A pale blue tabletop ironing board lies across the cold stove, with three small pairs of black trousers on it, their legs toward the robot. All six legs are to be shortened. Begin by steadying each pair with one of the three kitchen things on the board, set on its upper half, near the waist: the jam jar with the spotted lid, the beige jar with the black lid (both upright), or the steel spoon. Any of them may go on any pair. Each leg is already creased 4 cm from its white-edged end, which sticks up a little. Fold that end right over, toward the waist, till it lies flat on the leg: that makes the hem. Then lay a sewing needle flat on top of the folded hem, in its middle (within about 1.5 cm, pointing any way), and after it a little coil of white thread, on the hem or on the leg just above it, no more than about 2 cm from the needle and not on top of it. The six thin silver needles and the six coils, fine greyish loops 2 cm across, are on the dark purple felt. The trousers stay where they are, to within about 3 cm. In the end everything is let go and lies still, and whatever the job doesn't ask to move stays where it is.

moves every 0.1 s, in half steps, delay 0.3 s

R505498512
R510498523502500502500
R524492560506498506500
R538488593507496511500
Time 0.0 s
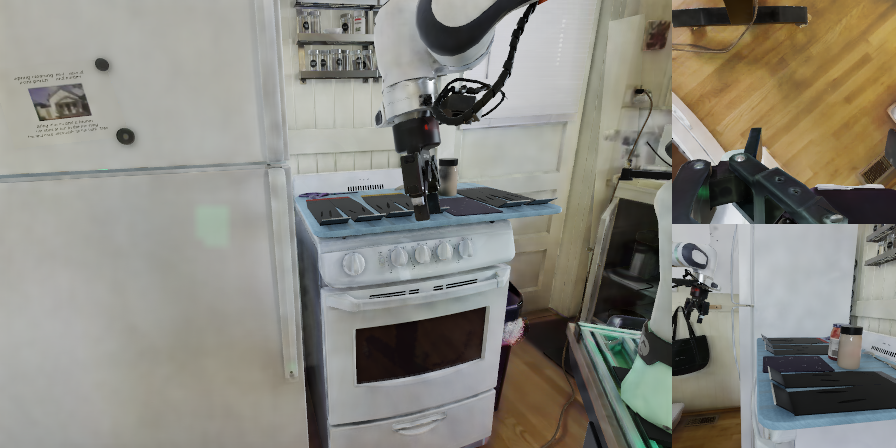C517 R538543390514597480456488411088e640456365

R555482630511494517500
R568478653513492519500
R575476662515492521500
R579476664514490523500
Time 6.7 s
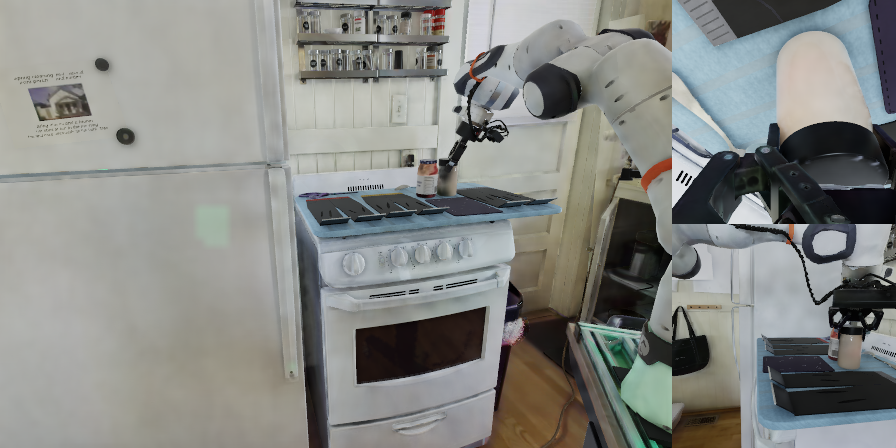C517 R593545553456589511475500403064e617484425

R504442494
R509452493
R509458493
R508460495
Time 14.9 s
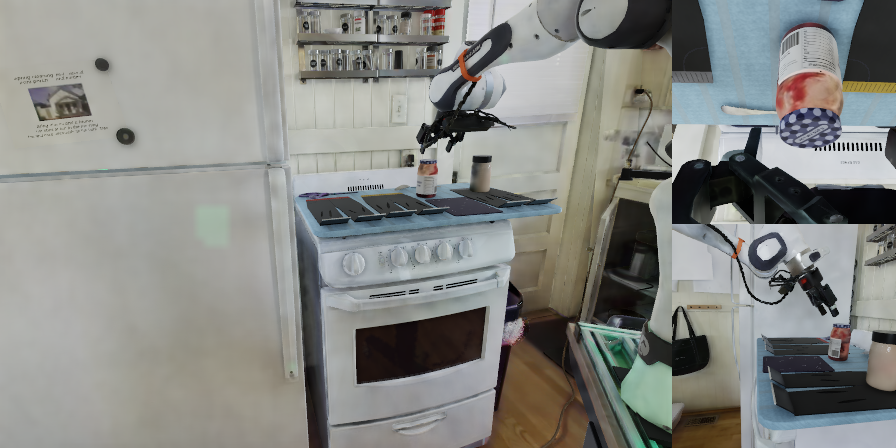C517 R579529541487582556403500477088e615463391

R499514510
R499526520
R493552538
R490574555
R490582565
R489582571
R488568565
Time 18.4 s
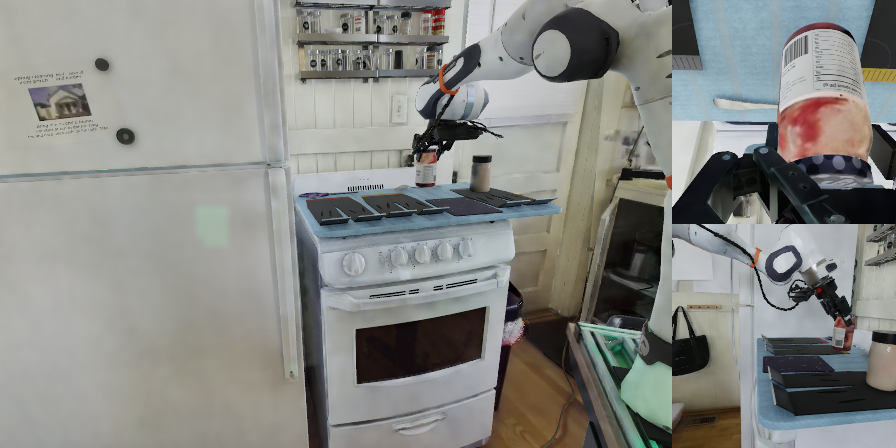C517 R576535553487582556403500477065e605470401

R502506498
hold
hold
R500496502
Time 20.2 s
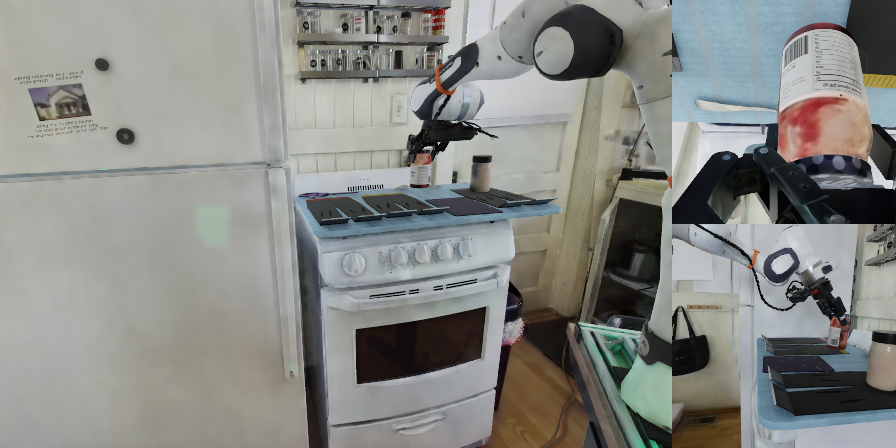C517 R569535550485582555403500474065e604470400

R310508487498488496490
R312512489498488494490
R312512491498488494490
R312514493498488494490
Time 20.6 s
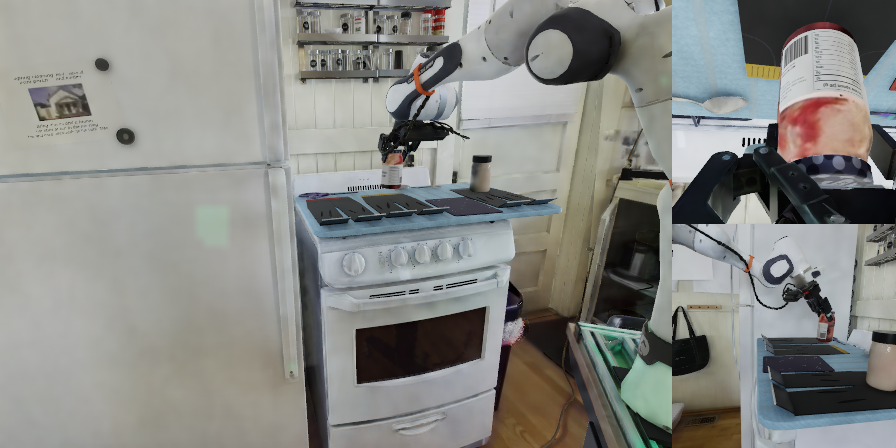C517 R542534543479581554406498466065e598473398

R322520496498490494490
R332528498498490494490
R375550507498494496490
R413570516
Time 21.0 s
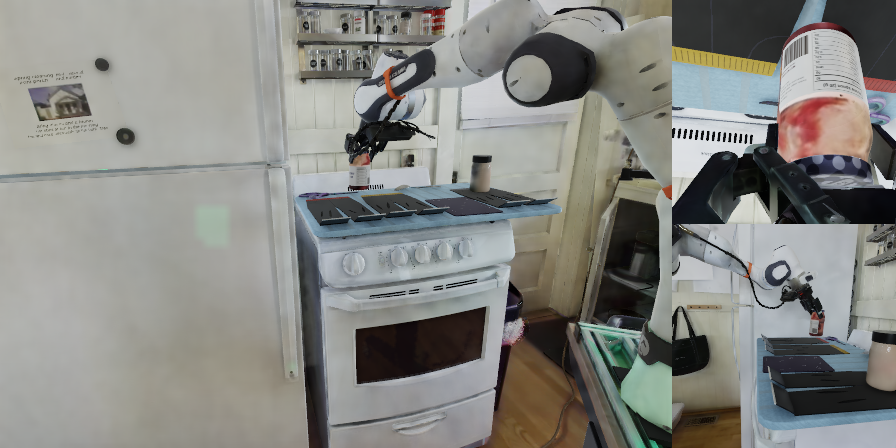C517 R511532537474581552409499458065e589481401

R454576525
R480572527
R490560523
R493550520
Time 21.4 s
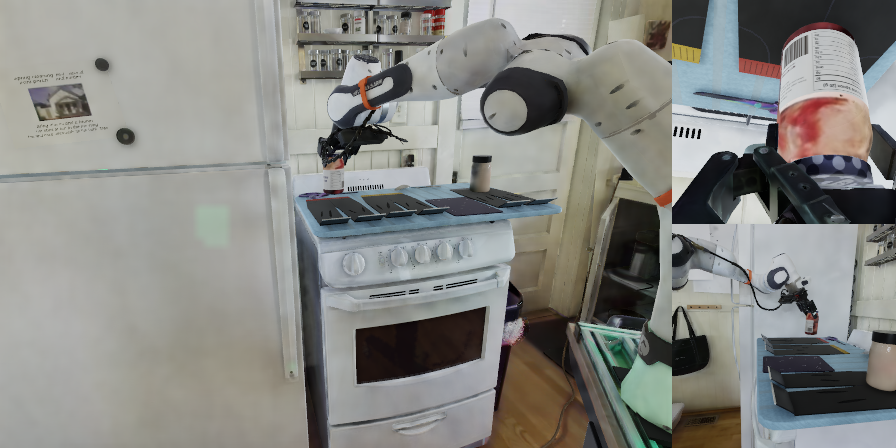C517 R495536534473581552411500455065e582489403

R491538517
R491532515
R491528513
R491526513
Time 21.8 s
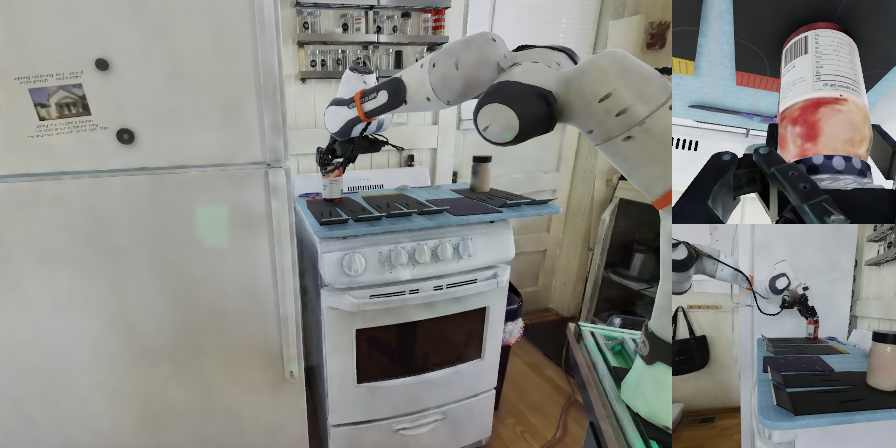C517 R495542536475582552411501455065e581492405

R491526513
R491526513
R493524514
R493518510
R496516506
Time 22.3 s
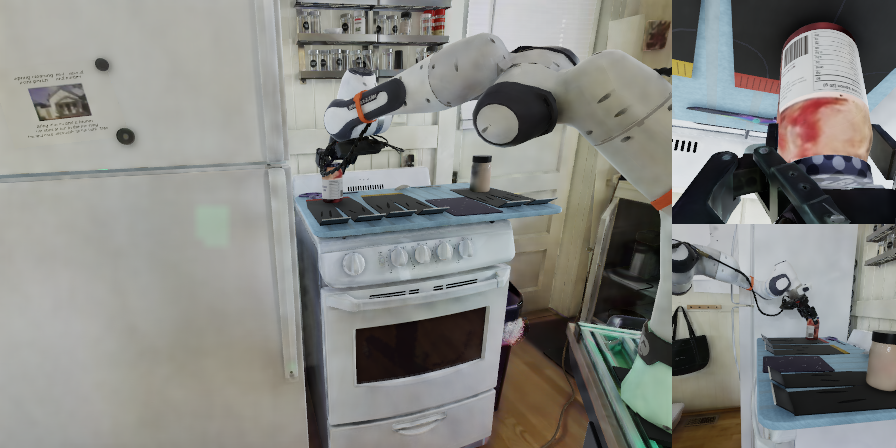C517 R494543536475582552411501455065e580493406

R496516500
R498516496
R500516494
R500516494
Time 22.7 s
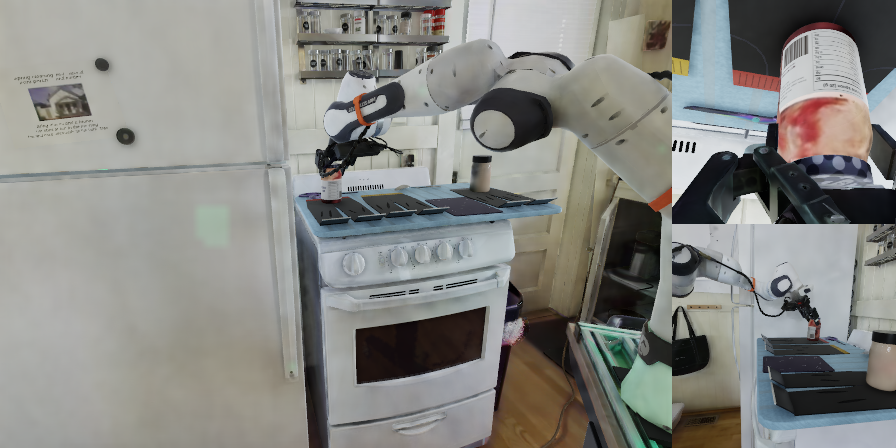C517 R494543538474581552410500456065e580495407

R500516494
R500516494
R500516494
R500516494
R500516494
R500514494498498498522
R500512494498498498522
R500512494498498498523
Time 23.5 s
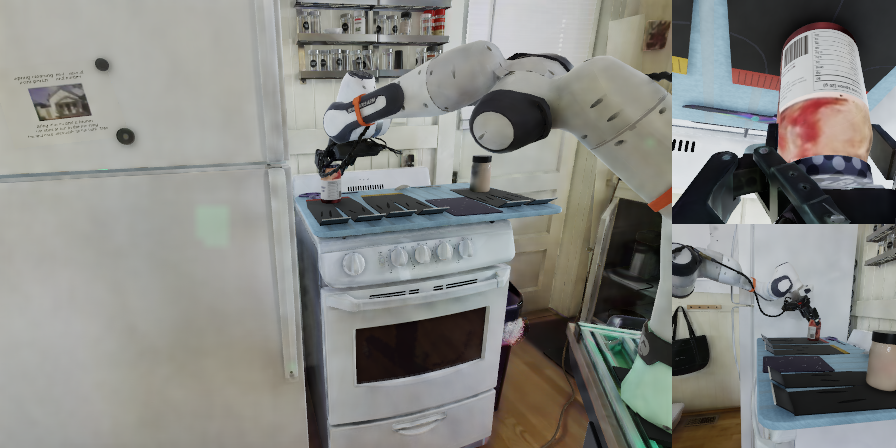C517 R493543538474581552410500455065e580495408

R502504498500498498516
R510478495502500498507
R515454489
R524424472
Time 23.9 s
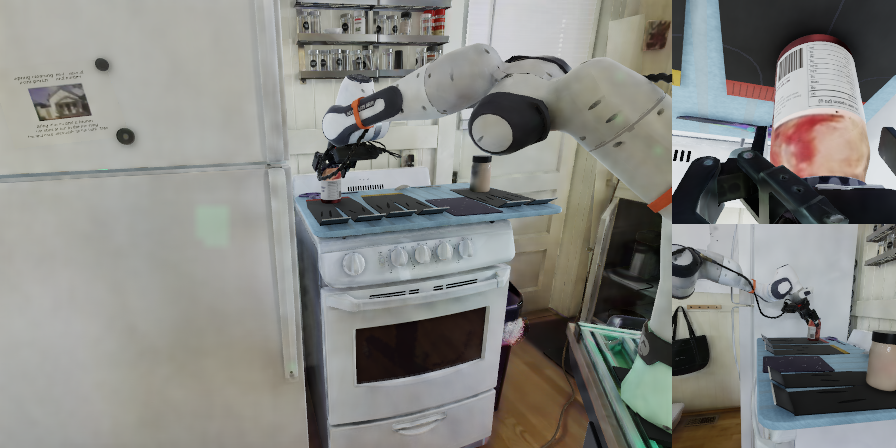C517 R493547537474582550411499455084e580496408

R533402454
R548388439500498496500
R561386428498498494500
R582412449493488487500
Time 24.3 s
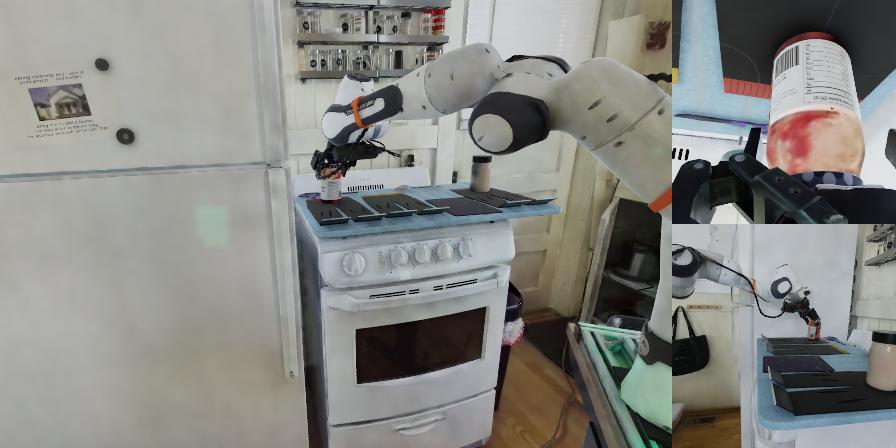C517 R492542536473581551411499455088e580494406

R598442473491480481500
R623478516490464471489
R637502549488450463489
R647514574491438455484
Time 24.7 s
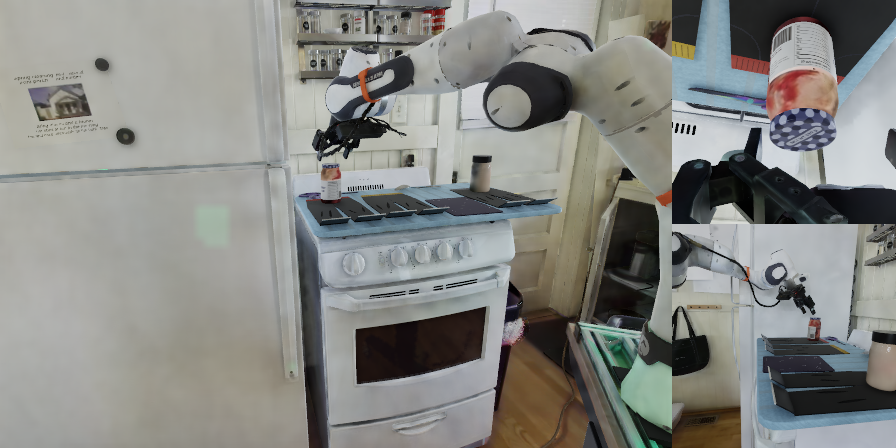C517 R496529530473582550412500452088e584486402

R648512590493430453493
R643510602501424452486
R635512607507420450493
R631516611516418449486
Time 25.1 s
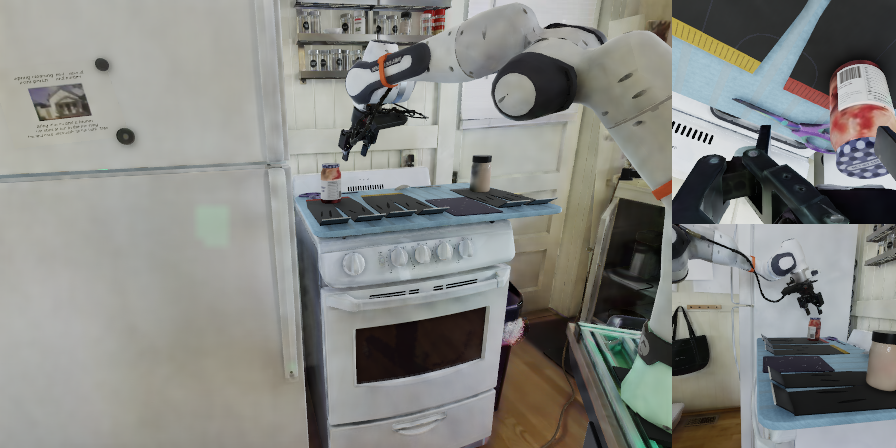C517 R516530537478590538427511433072e591485409

R629518613522416449492
R631520611528418450487
R633518607531420452493
R626524599529434462487
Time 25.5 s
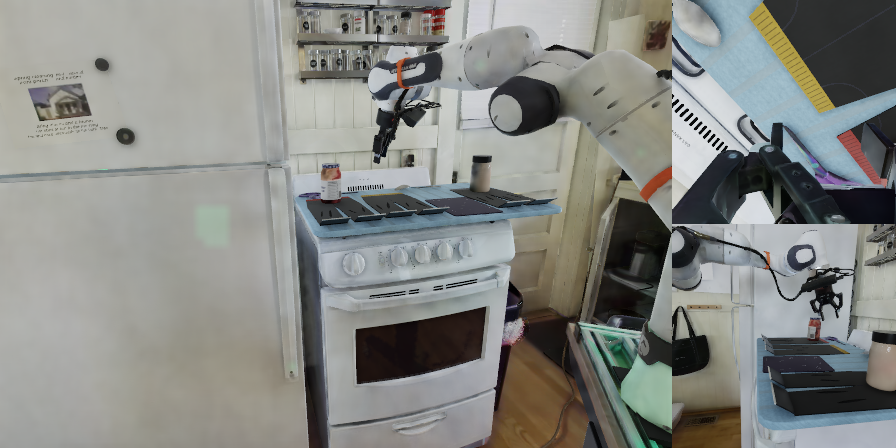C517 R538534551485593532462525411057e597492422

R618534586526446470492
R608546568519464479488
R596554555513476485494
R572544535509486491493
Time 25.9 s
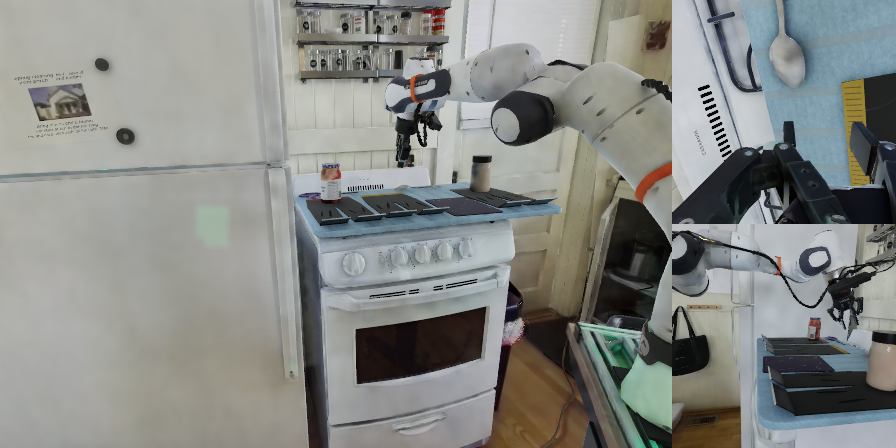C517 R559540569490591540506541409038e603497429

R551532524506492494500
R525510512506494496500
R508496503506496496500
R500488500506496498500
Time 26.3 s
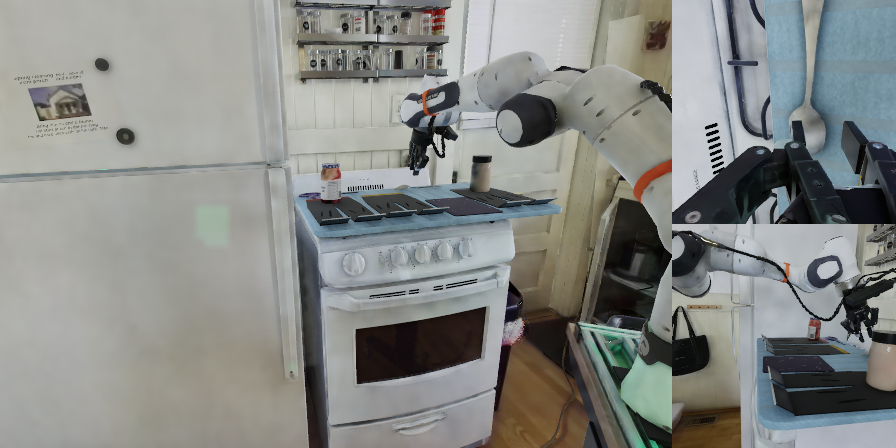C517 R573550576491590542515543411030e607498432

R498486498504496498500
R500486498504496496500
R502486498504496496500
R502488496
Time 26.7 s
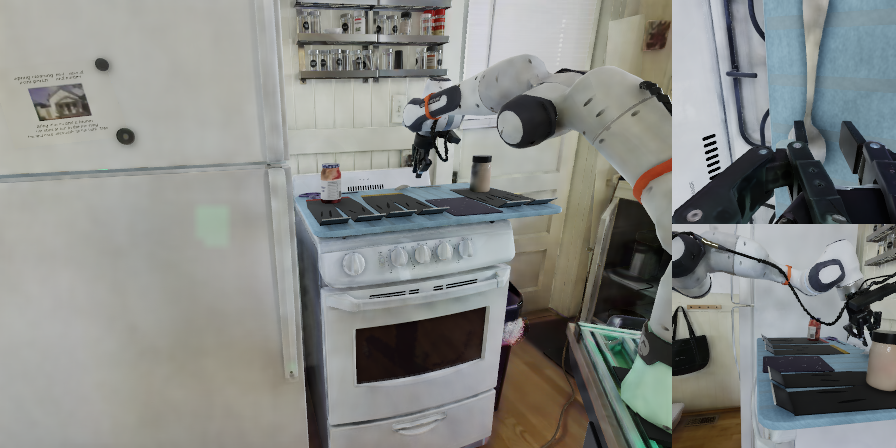C517 R573551577491590543515544411030e608498432

R504490494
R505492492
R505494492
R502496494
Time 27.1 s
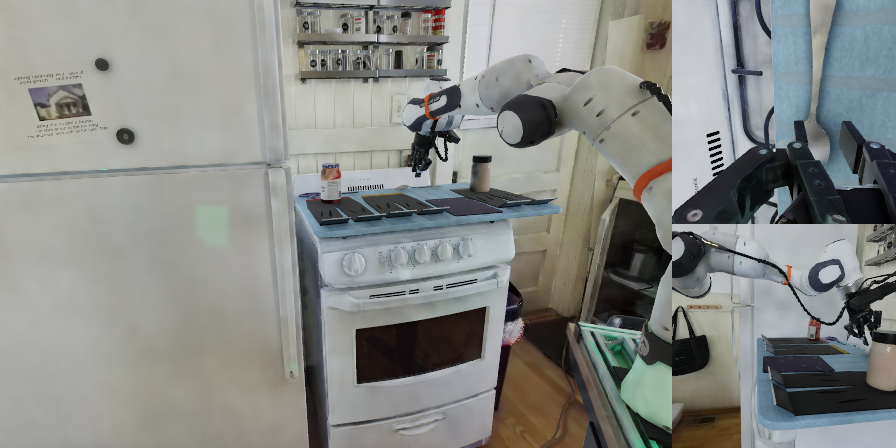C517 R573550578491589544517545413030e608498432

R502500496
hold
hold
hold
